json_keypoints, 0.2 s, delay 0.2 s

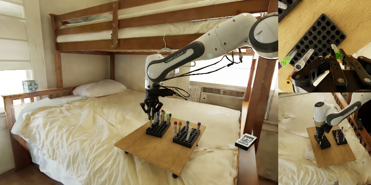R 711 -15 295, -1 0 -100, 47 88 0, 15. Camera 194 599 617, 69 -69 -22, -70 -71 3
{"arm": {"points": [712.2, -15.4, 415.5, 703.1, -30.7, 295.5, 719.9, 0.6, 295.5]}}

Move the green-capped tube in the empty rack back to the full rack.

{"arm": {"points": [709.3, -15.9, 418.1, 704.6, -24.7, 298.1, 714.1, -7.0, 298.1]}}
